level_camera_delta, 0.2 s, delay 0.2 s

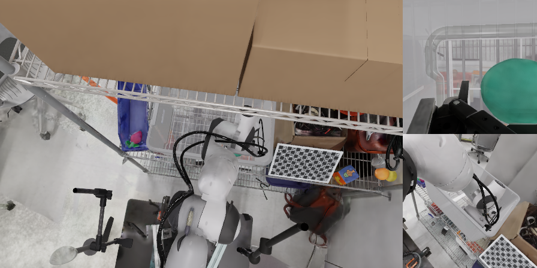R 177 1295 298, -1 97 -25, -99 3 15, 86. Camera 1328, 0 96 29, 100 0 0

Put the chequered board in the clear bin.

R498493499500500500501
